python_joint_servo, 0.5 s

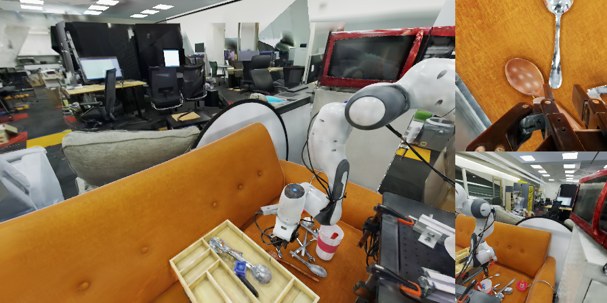R joints -8 75 4 -102 -75 175 -73, 475 41 117, 3 -2 -100, -65 -76 0, 27. Camera 335 585 903, 54 -68 -49, -79 -61 -3
arm.servo_j([-0.144, 1.308, 0.066, -1.775, -1.311, 3.062, -1.279])
arm.gripper.move(0.027)

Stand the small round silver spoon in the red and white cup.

arm.servo_j([0.069, 1.415, -0.132, -1.622, -1.500, 3.179, -0.909])
arm.gripper.move(0.021)
